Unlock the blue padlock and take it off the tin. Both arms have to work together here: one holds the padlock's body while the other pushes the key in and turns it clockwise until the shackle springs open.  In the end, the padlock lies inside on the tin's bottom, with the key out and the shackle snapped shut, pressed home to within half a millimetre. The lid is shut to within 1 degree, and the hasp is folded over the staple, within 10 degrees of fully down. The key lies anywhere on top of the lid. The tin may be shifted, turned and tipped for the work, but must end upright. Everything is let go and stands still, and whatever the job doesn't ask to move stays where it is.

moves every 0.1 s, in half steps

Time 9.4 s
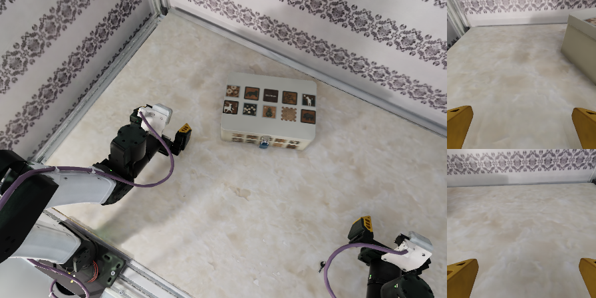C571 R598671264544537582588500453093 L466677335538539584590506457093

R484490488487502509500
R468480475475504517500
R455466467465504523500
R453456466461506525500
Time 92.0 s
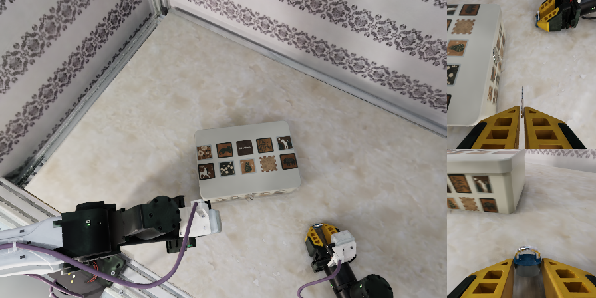C571 R561687268475531592596499527023 L493660266573568511514501401001

L432428488502516485499
L430432487502518485499
L436436486504518486499
L462436486504516482499
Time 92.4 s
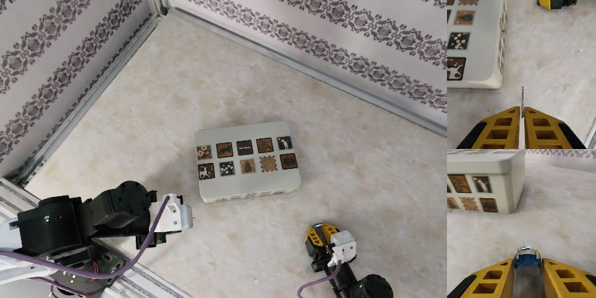C571 R561687268475531592596499527023 L480660267568573508513499401001

L475434484506518480499
L483428489508516476499
L487420494511514471499
L498412496514514466499
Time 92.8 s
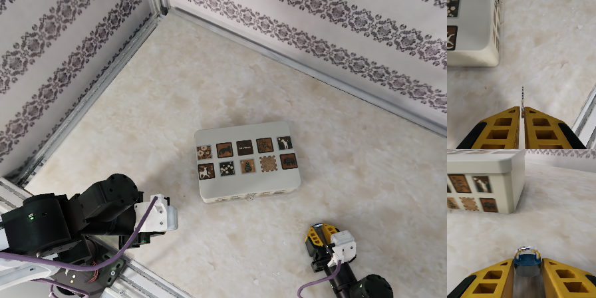C571 R561687268475531592596499527023 L470663266561580502510495401001

L507410497515514465499
L513412499515512465499
L514412500518512464499
L516412501518512464499
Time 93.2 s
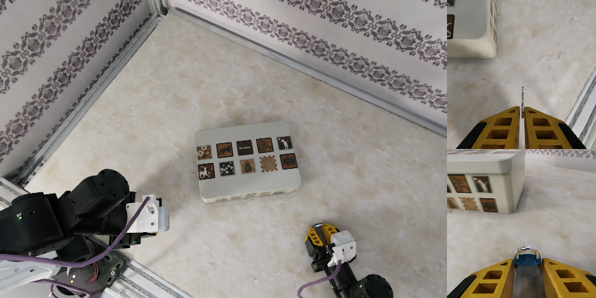C571 R561687268475531592596499527023 L466662265559581499508493401001

L517412503518510464499
L518414504518510464499
L525416506519510462499
L529418506520510461499
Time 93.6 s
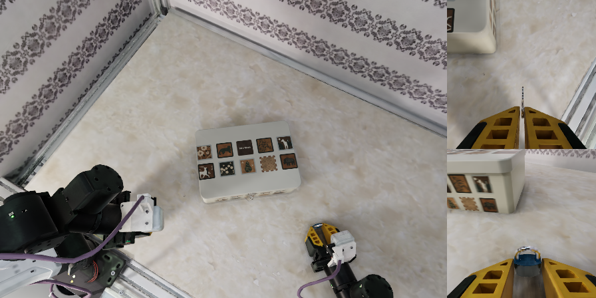C571 R561687268475531592596499527023 L464662265558581497507492401001

L533418507522508462499
L536418506522508462499
L535418508522506462499
L535418508522506462499
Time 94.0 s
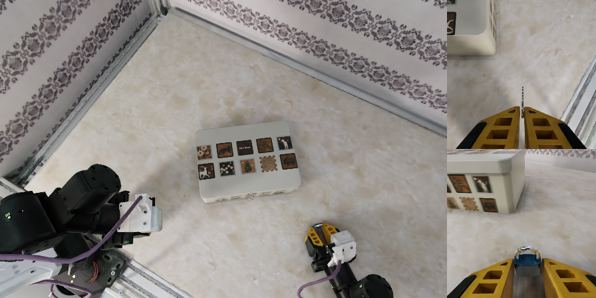C571 R561687268475531592596499527023 L464659265560580498506493400001

L534426510519506465499
L530446509515504472499
L525464509512504481499
L520478510508502486499
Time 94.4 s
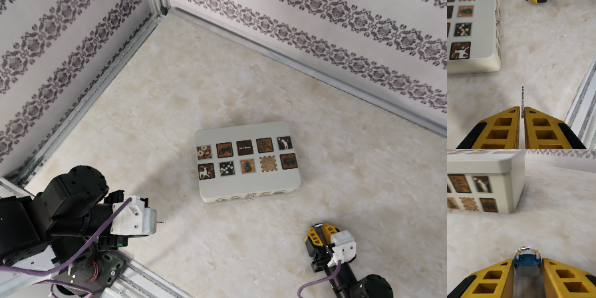C571 R561687268475531592596499527023 L466653265569573501504498400001

L515484510506500490499
L509488508504500493499
L506494506
L501496503
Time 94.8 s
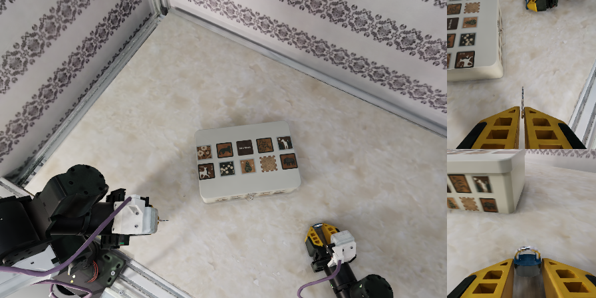C571 R561687268475531592596499527023 L468651265571570502503500400001

hold
hold
hold
hold
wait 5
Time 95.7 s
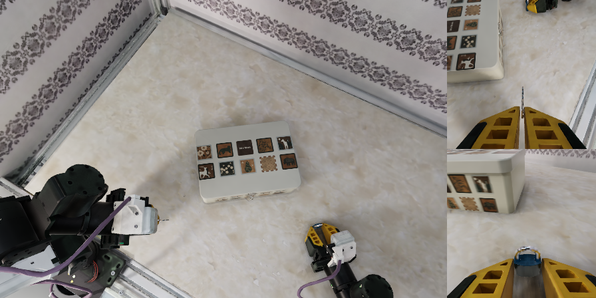C571 R561687268475531592596499527023 L468651266572570502502501400001

R500500500500500500515
R499500502500500500515
R501500503500500500510
hold
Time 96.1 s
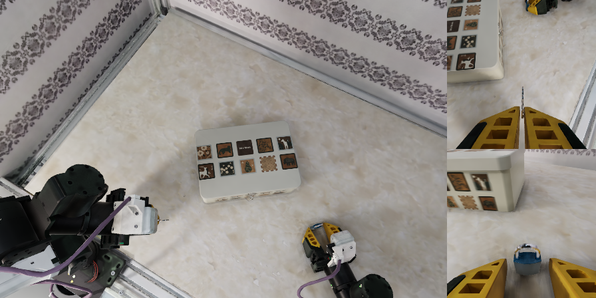C571 R561688267475532592597500526037 L468651266572570502502501400001

R501496503
R501496503
R501496503503500499508
R501496503503500499508
R501496503
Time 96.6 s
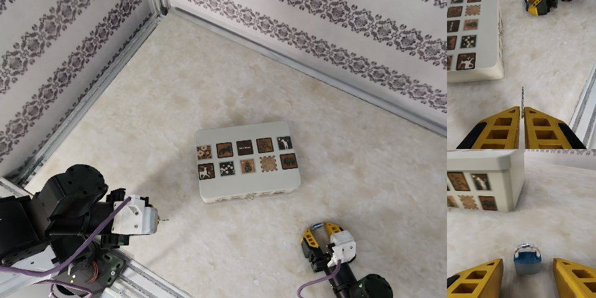C571 R561688267475532592597500526044 L468651266572570502502501400001

R501496503
R501496503
R501496503
R501496503503500499507
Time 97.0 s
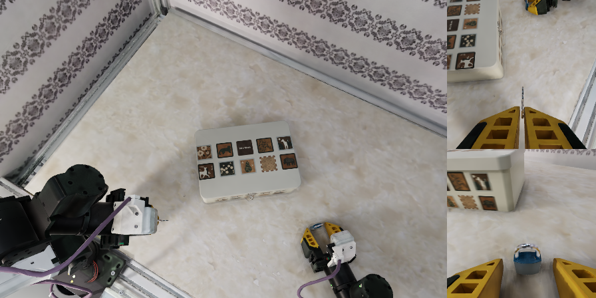C571 R561687267475532592597500526046 L468651265571570502502500400001

R501496503503500499507
R501496503
hold
hold
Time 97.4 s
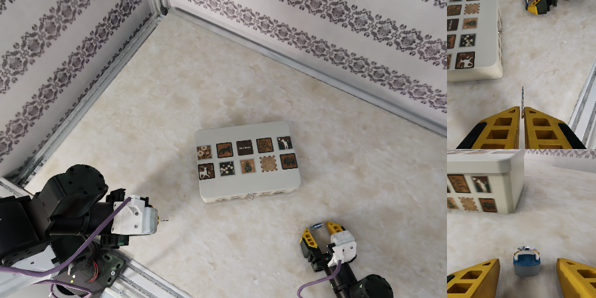C571 R561687268475531592596499526051 L468651265571570502502500400001

hold
R502482497
R505462492
R506444487497502501500
R503440480
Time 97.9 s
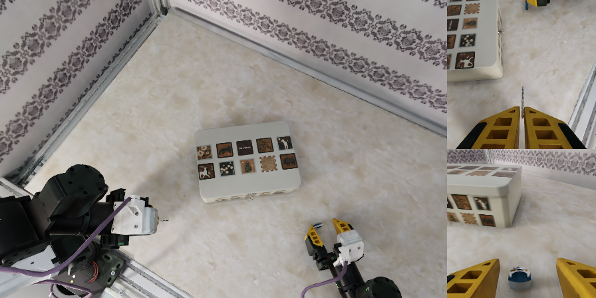C571 R563677269477525594597495525051 L468651265571570502502500400001

R494460472488500504500
R487482468480500506500
R459506475480502509500
R432520484484506511500
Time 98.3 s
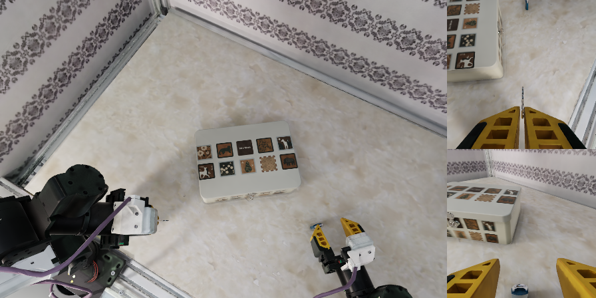C571 R560668268478524595597494524051 L468651265571570502502500400001

R413532493486508510500
R415524501494514510500
R456506506501518506500
R463500510505522503500
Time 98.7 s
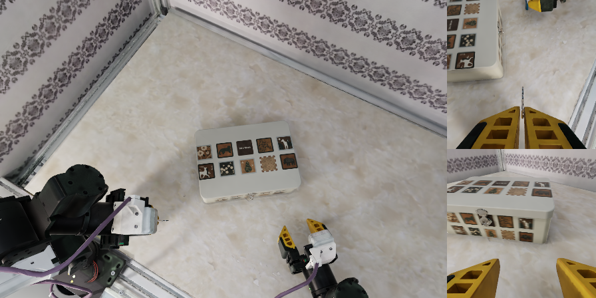C571 R545671268476527593597499526051 L468651265571570502502500400001

R459494512507524504500
R460496508506518501500
R459494510508520503500
R457490516510524504500
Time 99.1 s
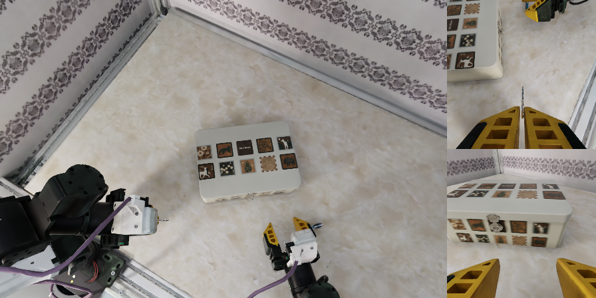C571 R535672269480526595598498521051 L468651265571570502502500400001

R463490514510520504500
R457482523511520505500
R461476528514522504500
R465478523514518504500
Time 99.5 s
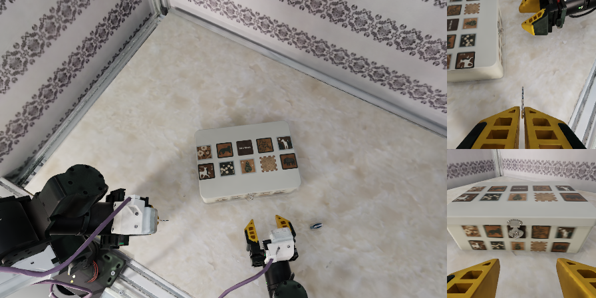C571 R525672271484523596599498517051 L468651265571570502502500400001

R476494527510516504494
R492504532508516503494
R492506535508514503500
R488506530508508503491
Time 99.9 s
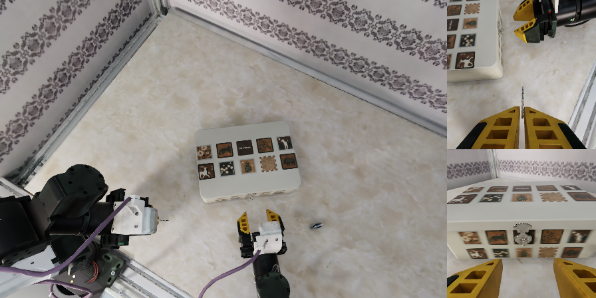C571 R523675275489522597599498512045 L468651265571570502502500400001

R496502526508506503494
R497500524505504503495
R499500521505502503500
R500500519505502503500
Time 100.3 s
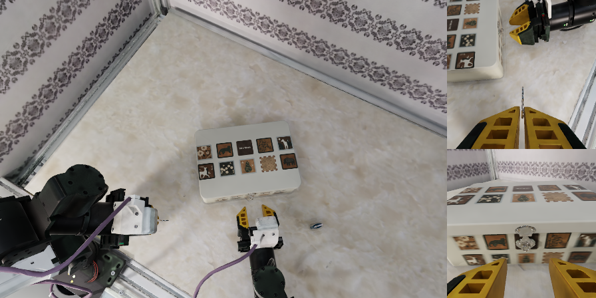C571 R521676278490520597599499510037 L468651265571570502502500400001

R498506518
R500506519
R500500519
R499496513
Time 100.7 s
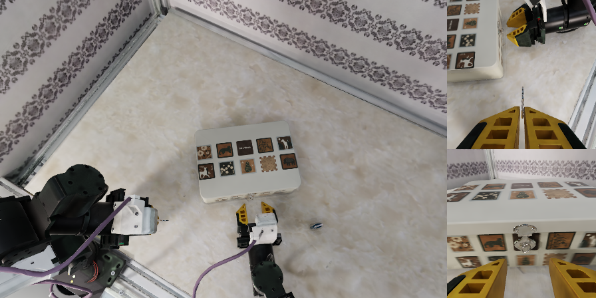C571 R521678280491520598600499510037 L468651265571570502502500400001

R499496509
R499498506
R500498504
R500498504
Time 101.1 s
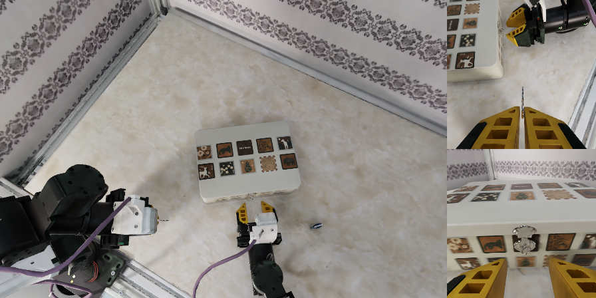C571 R521678280491519598600499510037 L468651265571570502502500400001

R499496506
R500498504
hold
hold
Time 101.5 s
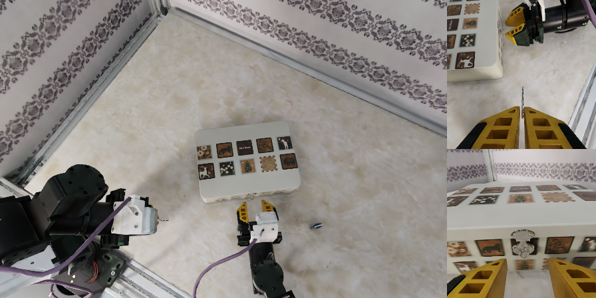C571 R522677281491519598600499509037 L468651265571570502502500400001

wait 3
R494500506
R493498512500496500500
R493500512
R494504510498494499500
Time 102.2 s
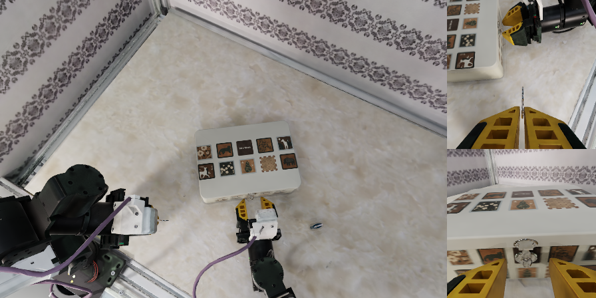C571 R521676283490517598599500510037 L468651265571570502502500400001

R495510508497494498500
R495510508497496498500
R495510508
R494510506
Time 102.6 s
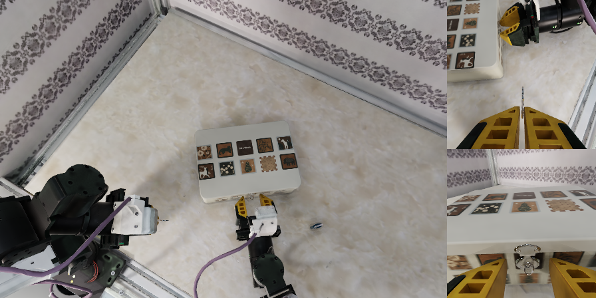C571 R520676284488516598599501512037 L468651265571570502502500400001

R497512505496498495500
R499512502496498495500
R500514500496498495500
R500512500496500495500
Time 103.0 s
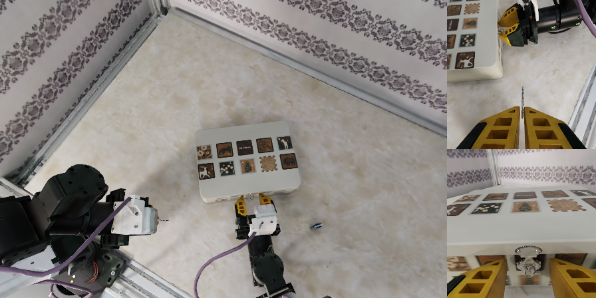C571 R520677285488516598599501512037 L468651265571570502502500400001

R500510500
R500506500
R498508499
R500506500
R500506500
